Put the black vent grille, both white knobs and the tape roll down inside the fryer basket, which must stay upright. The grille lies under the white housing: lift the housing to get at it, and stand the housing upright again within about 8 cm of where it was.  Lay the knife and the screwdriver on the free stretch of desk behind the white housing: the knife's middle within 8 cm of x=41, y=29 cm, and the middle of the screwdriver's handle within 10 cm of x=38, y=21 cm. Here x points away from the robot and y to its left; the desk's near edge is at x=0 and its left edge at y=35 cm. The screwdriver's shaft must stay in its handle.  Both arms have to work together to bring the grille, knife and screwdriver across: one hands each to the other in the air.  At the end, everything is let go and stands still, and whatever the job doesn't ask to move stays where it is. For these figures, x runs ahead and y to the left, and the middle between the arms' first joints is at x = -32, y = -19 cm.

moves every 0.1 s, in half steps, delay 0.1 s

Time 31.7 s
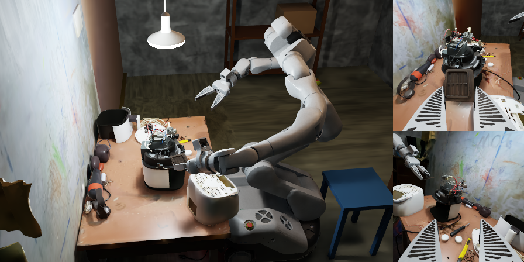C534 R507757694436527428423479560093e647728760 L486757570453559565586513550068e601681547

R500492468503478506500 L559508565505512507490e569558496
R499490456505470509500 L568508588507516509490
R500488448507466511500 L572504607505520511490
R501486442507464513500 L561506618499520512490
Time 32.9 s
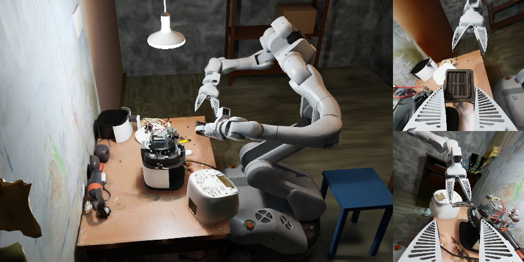C534 R510755665490530405408461497093e598741776 L508758634463556574591539515068e619691548

R492488483501486506500e446486518 L501498540493504505490
R495494493502494504500 L494498513
R496496500 L500504504
L498506498
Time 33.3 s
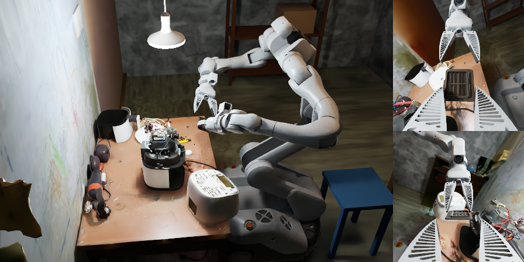C534 R509753662497531405410458490093e589740778 L509758642464558573590542510068e617692548

L498506496
L498504496
L498504496
L498504498
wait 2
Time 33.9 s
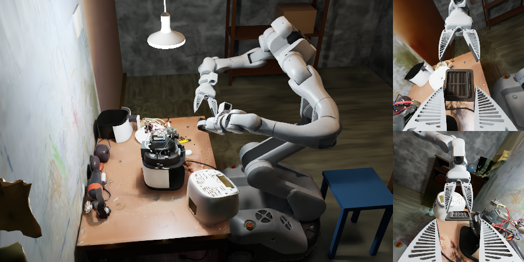C534 R509753662497531405410458490093e589740778 L509759642464558573590542510068e617692548

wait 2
R501502492
R502504484
R504510466504502500500
R501512454506504501500
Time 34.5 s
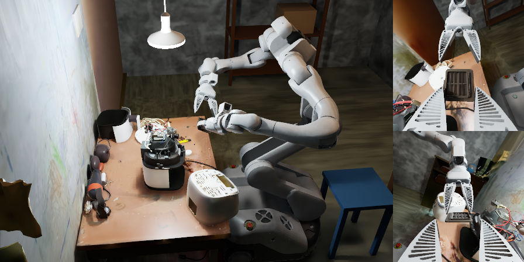C534 R509754660496531405410458490093e589740778 L509759642464559573590542510068e617692548

R501510454
R499510460
R497508473
R498502484
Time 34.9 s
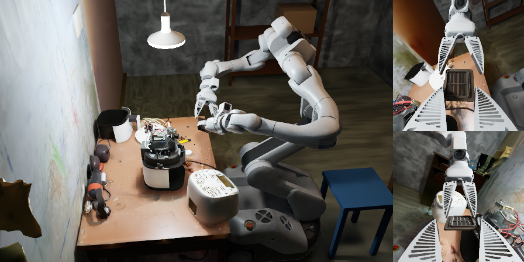C534 R510756652495533406410458490093e587742775 L509759642464559573590542510068e617692548

R499502494502502500468
R498502496502500500468
R500504500500500500483
R502504500500500500486
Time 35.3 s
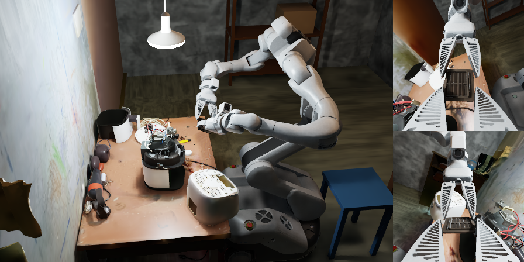C534 R509756650494533406410458491076e587743775 L509759642464559573590542510068e617692548

R502504500500500498486
R502504500502500498486
hold
hold
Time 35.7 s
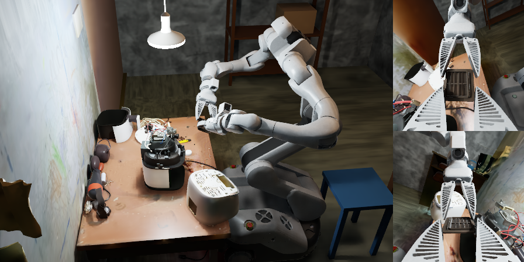C534 R509756650494533406410458491076e587743775 L509759642464559573590542510068e617692548

hold
hold
L500498500502502502518
L500498500502502502518
